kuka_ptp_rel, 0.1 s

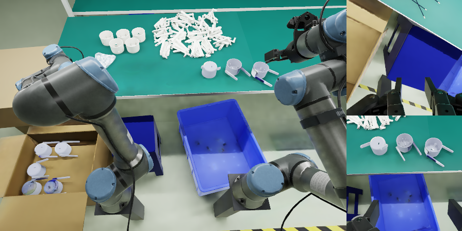R joints -72 -53 -111 -76 81 15, 378 -369 439, 52 0 -85, 0 -100 0, 87. L joints -53 -105 -108 -68 84 6, 486 473 94, -8 -19 -98, 52 -85 13, 32. Camera -192 38 1005, 52 -1 -86, -3 -100 -1

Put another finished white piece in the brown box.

R: GRIP(87.6)
L: PTP_REL {A1 -5.17, A2 -2.99, A3 5.59, A4 -1.88, A5 0.51, A6 -1.97}
L: GRIP(32.2)
